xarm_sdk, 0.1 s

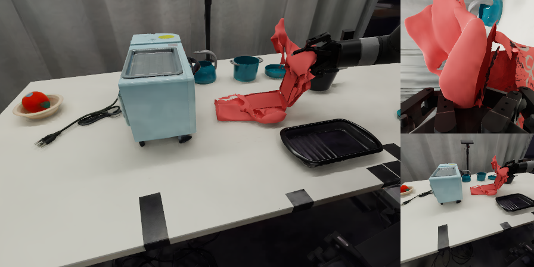R 630 -109 180, 59 79 -16, -6 -16 -99, 20. Camera 150 406 405, 73 -28 -63, -38 -92 -3
arm.set_servo_cartesian([630.3, -109.4, 180.2, -99.4, -2.8, -36.0])
arm.set_gripper_position(201)

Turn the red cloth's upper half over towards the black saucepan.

arm.set_servo_cartesian([624.7, -122.3, 182.1, -94.2, -3.1, -36.8])
arm.set_gripper_position(3)
